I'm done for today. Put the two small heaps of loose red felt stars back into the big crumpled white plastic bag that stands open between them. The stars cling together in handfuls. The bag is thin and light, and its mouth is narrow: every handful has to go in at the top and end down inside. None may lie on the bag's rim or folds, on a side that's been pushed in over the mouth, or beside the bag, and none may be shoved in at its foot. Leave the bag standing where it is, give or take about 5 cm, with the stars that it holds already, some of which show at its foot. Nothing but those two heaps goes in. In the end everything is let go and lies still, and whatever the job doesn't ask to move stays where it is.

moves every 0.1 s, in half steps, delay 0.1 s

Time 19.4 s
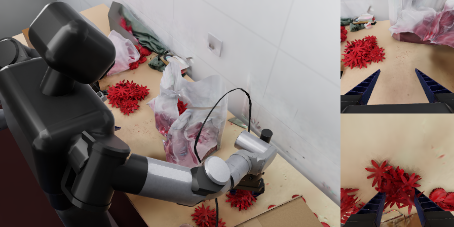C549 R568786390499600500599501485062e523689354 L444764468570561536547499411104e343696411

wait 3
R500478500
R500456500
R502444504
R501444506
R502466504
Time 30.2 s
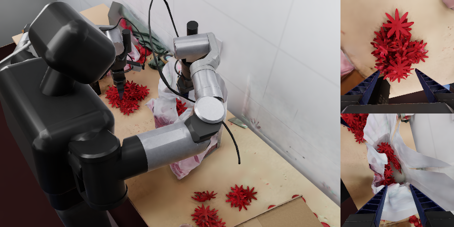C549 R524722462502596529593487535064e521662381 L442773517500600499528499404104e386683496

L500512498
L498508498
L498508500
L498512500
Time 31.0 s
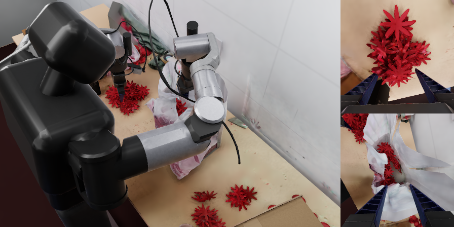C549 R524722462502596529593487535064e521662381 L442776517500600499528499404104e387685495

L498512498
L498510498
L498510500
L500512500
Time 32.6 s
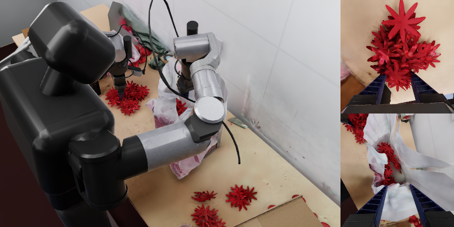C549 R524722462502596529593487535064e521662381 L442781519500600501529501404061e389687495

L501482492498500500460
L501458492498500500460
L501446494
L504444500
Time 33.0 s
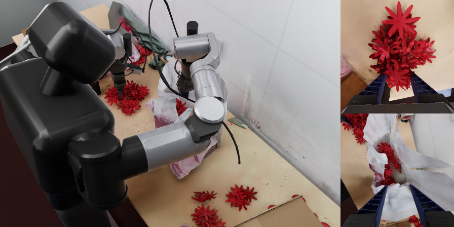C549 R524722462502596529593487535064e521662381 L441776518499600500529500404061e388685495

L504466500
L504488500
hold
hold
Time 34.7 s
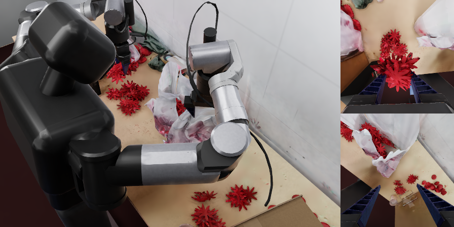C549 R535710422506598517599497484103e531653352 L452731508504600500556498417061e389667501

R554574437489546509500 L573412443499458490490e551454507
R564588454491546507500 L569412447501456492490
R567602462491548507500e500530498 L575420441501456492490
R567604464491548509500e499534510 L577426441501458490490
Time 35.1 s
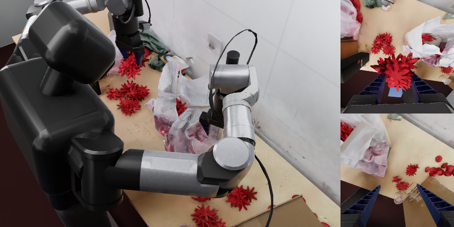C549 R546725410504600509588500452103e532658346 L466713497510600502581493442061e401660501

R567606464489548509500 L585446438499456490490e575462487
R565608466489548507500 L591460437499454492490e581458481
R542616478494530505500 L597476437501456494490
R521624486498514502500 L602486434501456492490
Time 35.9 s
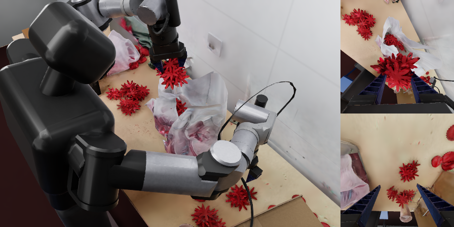C549 R560760402499600500566501425103e529673353 L505701469517598511598482507061e437651488

R502498504 L588518452501460494490
R502498504 L575538461501466494490
R502498504 L547566484500480498490e529514467
L530584495e513524487
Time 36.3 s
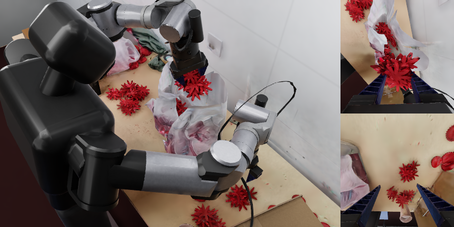C549 R560760402499600500566501425103e529673353 L522706459518597515592477533061e450651476

L515596513
L511600509
L507598511
L507598509
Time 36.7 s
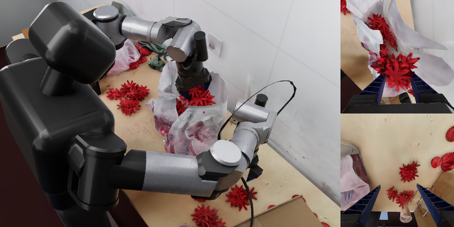C549 R560760403499600501566501425103e529672353 L526725461518597516591477534061e452658474

L507600509
L509600509
L509598511
L507598511e504562474
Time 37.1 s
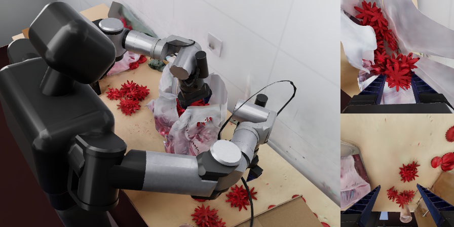C549 R560760403499600501566501425103e529672353 L528745462518597516591477534061e452668471

L505600512e503562468
L507600507
L503558506
L499518508
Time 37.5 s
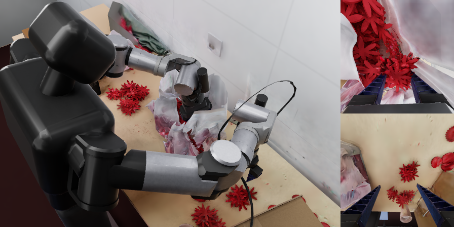C549 R560760403499600501566501425103e529672353 L530763463518597515592478534061e454678465

L503500506
hold
hold
hold
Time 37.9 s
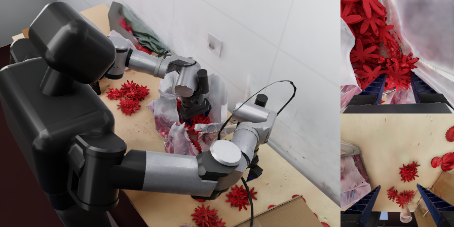C549 R560760403499600501566501425103e529672353 L529765464517597516591478534061e454679464

R502500496 L502504500
R503502492 L502508502
R505504488 L502512502
R503504488 L500512504
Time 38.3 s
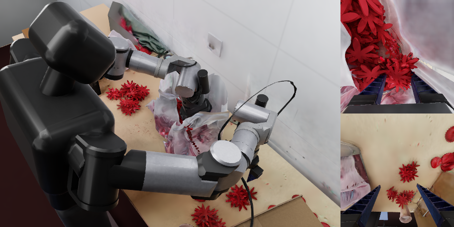C549 R561760402499600501566501425103e529672353 L530765464518597516591478534061e454679463

R503504490 L500512502
R503504490 L500512504
R505504486 L500514502
R505502488 L498512504
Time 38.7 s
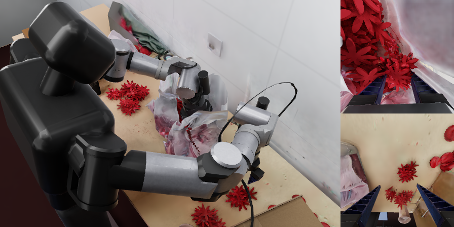C549 R561761400500600501566501425103e529673352 L531767465518597516591477534061e455680462

R503504490 L500512502
R503504490 L500512502
R505504486 L498514502
R503502488498500500500 L498512502
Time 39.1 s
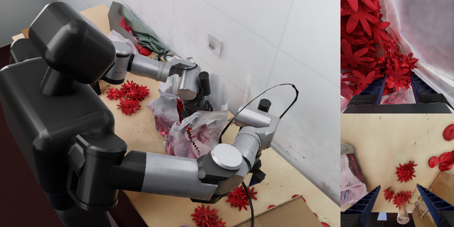C549 R562761398500600501566501425103e529673350 L532769465518597516591477534060e456681459

R503504488 L498512502
R503504488 L498514502
R505506484 L500514502
R505506486 L498512500
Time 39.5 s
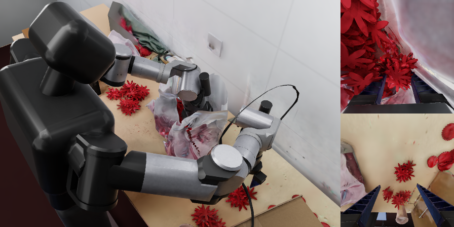C549 R563762397500600500566501425103e529673350 L532771466518597516591477533060e456681457

R505506486 L498512502
R505504486 L500512502
R505504484 L500512502
R503504486 L500510502
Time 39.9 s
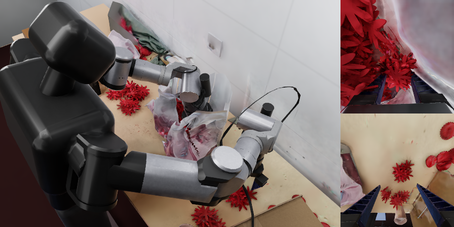C549 R564762395500600500566500425103e529673349 L532773466518597516592478533060e457682454

R499504492 L498506502
R500502496
hold
hold
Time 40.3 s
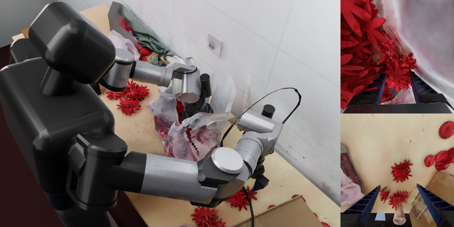C549 R564763394500600500566500425103e529673348 L532774466518597516591478534060e458682452

hold
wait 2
R498526482496480496481 L500502500500500500516
R499552468493458491481 L500500500500500500516
R498566460491452491489 L500500500500500500514
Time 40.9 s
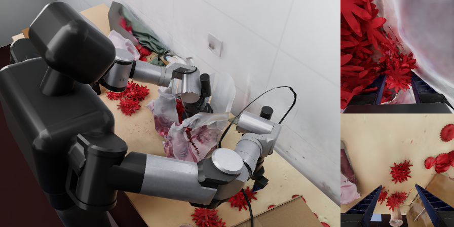C549 R564766392502600499574498432090e529674347 L532774466518597516591478534064e458682453

R499564464491454493500 L500500500502500500509
R498560478496476496500 L496480498502500500507
R495558492 L494458497500502500507
R500534498 L493448495
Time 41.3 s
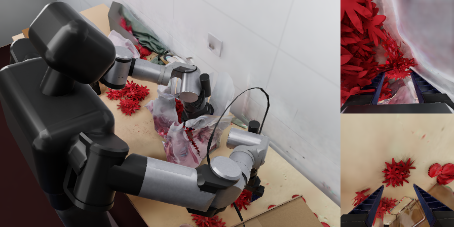C549 R564779387507600496588492452084e528679345 L531771466518597516591478535073e457681457

R502510498 L497444488
L495424486
L493406485
L492396483
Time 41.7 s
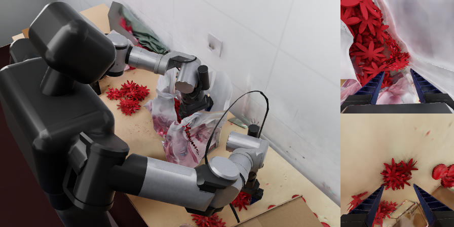C549 R564782386507600496587492452084e527681346 L529758465517597516591478535075e454676467

L492396483
L493396485
L491396485
L491398485
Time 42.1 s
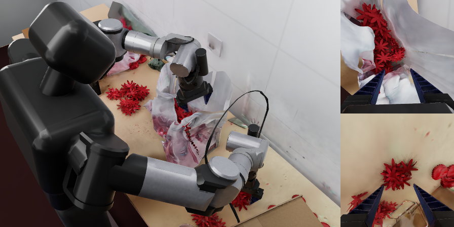C549 R564782387507600496587492452084e527681346 L526738463517597516591478534075e452666473

L491398485
L497438490
L504478496
hold
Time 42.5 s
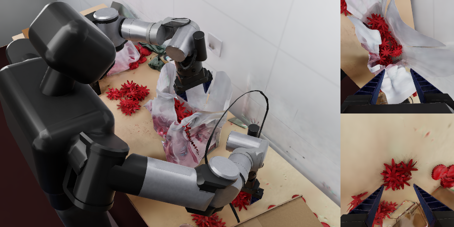C549 R564782387507600496587492452084e527681346 L525723461518597516591478534075e451659475

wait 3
R500506500
R500512500
R500514500
R500514496
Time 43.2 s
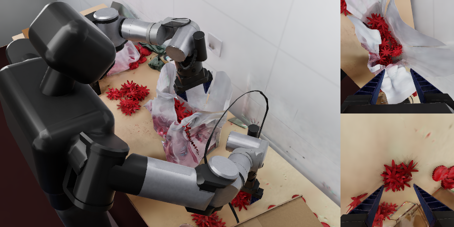C549 R564783387507600496587492452084e527682347 L525723460518597516592478533075e451659475

R500514496
R498514496
R498512496
R500510496
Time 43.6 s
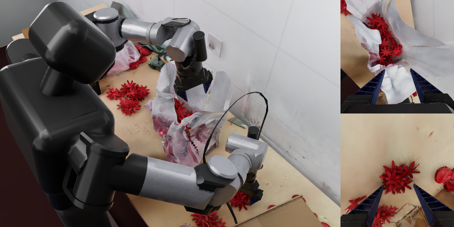C549 R565785387507600496587492452084e526683348 L525723460518597516592478533075e451659475

R500510496
R500500500
hold
hold
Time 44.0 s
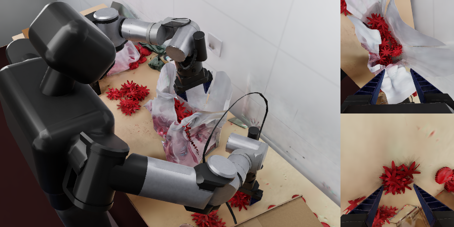C549 R565785387507600496587492452084e526683349 L525723460518597516592478533075e451659475

hold
R500502500500500500460
R500500500500500500460
R500500500500500500460
R500500498500500500460
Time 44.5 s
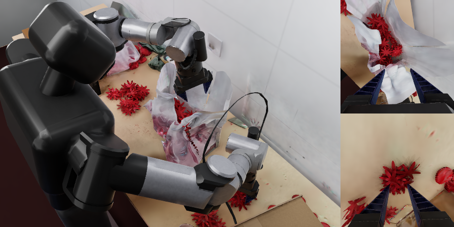C549 R565785387507600496587492452045e526683349 L525723460518597516592478533075e451659475

R500500498500500500461
R500500498500500500462
R500500498500500500462
R500500498500500500463
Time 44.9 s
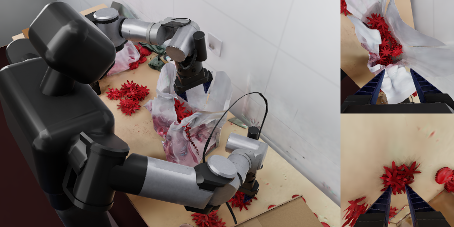C549 R565785387507600496588492452039e526683348 L525723460518597516592478533075e451659475

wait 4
R500478500
R500456500
R502442504
R501442508
R501466506
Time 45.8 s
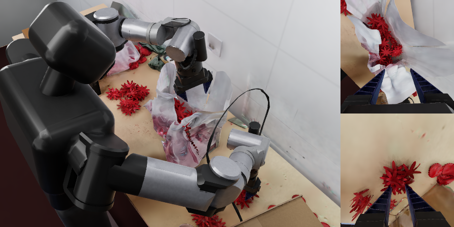C549 R565777386507600495587492452038e528679345 L525723460518597516592478533075e451659475

R499488506
R496498504
hold
hold
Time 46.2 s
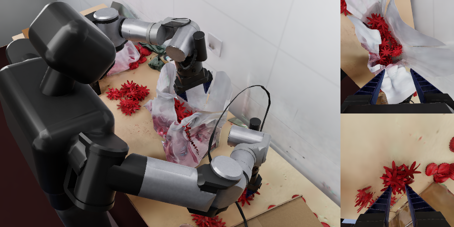C549 R565774387507600496588492452038e529676344 L525723460518597516592478533075e451658475

hold
R500460502 L490452499
R500422502 L482404498
R503402508 L452414524498498498528
R497406508 L418460548496496502528
R488404517502492500490 L397492564495496507516
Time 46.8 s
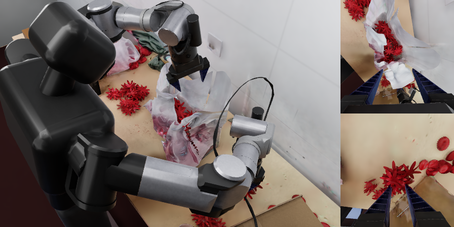C549 R564760387507600495587492452038e530669340 L517709464517597515591479535094e446652480

R478400526504488498490 L399498558494498505500e408482569
R460398544508478497490 L397500564494498505500e401476561
R449400553510472497490e501470492 L398502566497498506500
R443402559510470497490e502472502 L399506563495498507500
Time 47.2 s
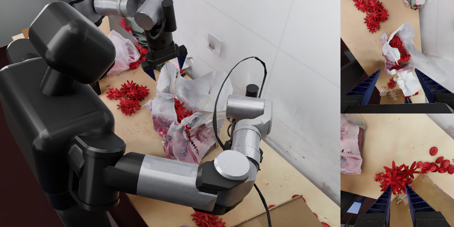C549 R558739393508600499592493462038e531660338 L496708477512599511591484538102e427649494

R443404561512470497490 L399506563494498505500
R441402560512468497490 L412528568494496505500
R441404558510468497490 L422548571495496507500e417500516
R444408565510470495490 L442574570493494507500e445512509
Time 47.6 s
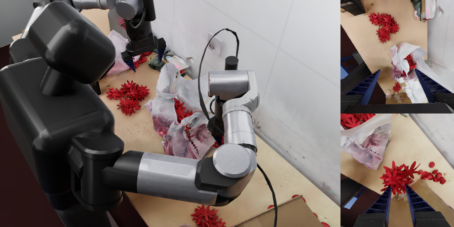C549 R546720405508599508598494482038e531654340 L477712491509599507591489539102e408650500

R443414576510468495490 L460590570495494507500
R446434593510468497490e494460563 L468600569495494509500
R454452607512468497490e489464573 L472598569495494507500
R462472614510470497490 L476602564495494507500
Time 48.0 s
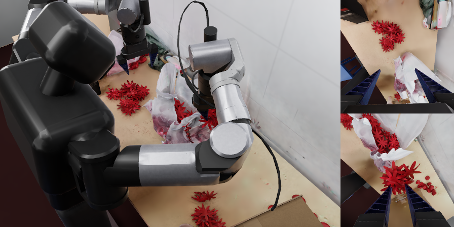C549 R534704422508598517600492504038e530647351 L469730505504600503591495542102e402655501

R467484618508470497490 L476604562495494507500
R469494621508470497490 L484612540496496504500
R469496621510472497490 L488620521
R477526601508478499490 L492574505e507548493
